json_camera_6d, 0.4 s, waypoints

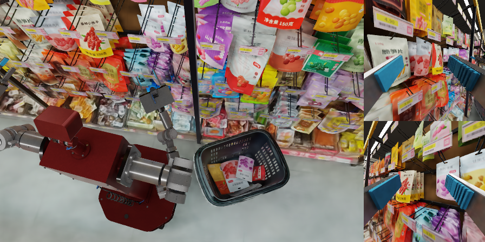R -167 -211 1187, -41 -91 -8, 91 -41 9, 74. L -859 -278 1270, 69 -71 -9, 65 68 -35, 74. Base. Head 0 26. Camera 2044, -9 -39 -92
{"right": {"position": [-0.167, -0.211, 1.187], "rotation": [0.113, 0.039, -0.993, 0.906, -0.413, 0.087], "gripper": 0.074}, "left": {"position": [-0.859, -0.278, 1.270], "rotation": [-0.314, -0.184, -0.931, 0.648, 0.675, -0.352], "gripper": 0.074}, "base": [0.000, 0.000, 0.000], "head": [0.000, 0.460]}

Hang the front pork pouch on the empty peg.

{"right": {"position": [-0.167, -0.211, 1.187], "rotation": [0.112, 0.039, -0.993, 0.906, -0.413, 0.087], "gripper": 0.074}, "left": {"position": [-0.859, -0.278, 1.270], "rotation": [-0.314, -0.185, -0.931, 0.648, 0.676, -0.352], "gripper": 0.074}, "base": [0.019, -0.006, -0.013], "head": [0.000, 0.459]}
